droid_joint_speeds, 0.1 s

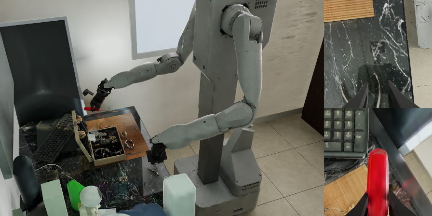R joints -24 -4 3 55 -40 -39 -39, 730 -291 90, 45 -24 -86, -51 -86 -3, 24. L joints 19 42 -48 -74 -18 4 60, 485 249 23, -4 -34 -94, -99 13 0, 24. Torso joints -123. Base. Camera 902 1522 1304, -28 -78 -56, -94 34 0

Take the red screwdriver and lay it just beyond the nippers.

[0.39, -0.07, -0.08, 0.86, -0.21, -0.33, 0.31, 1.00, -0.02, 0.10, 0.16, -0.22, 0.21, 0.19, 0.16, 0.69, 0.000, 0.000, 0.000, 0.00]
